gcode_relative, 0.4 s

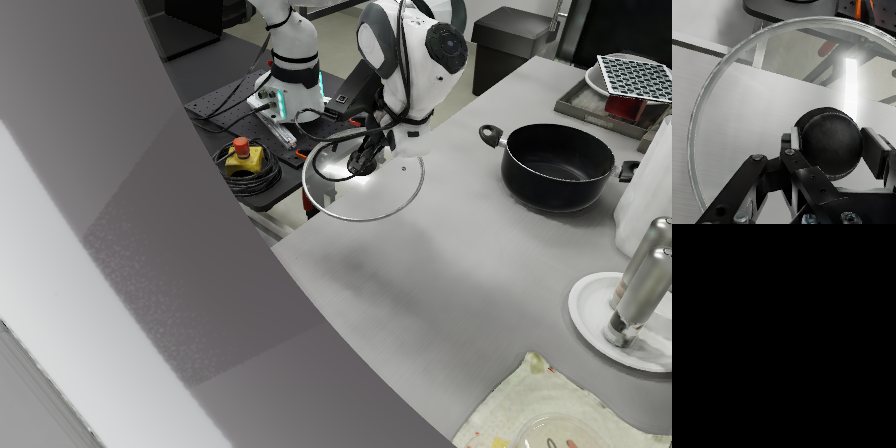R 385 -218 208, -52 13 -84, -16 96 24, 46. Camera 891 -884 783, -49 57 -67, 76 65 0

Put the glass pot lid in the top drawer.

G91 G1 X-40.8 Y-23.2 Z-11.1 A5.8 B-0.8 C2.5 S5.9
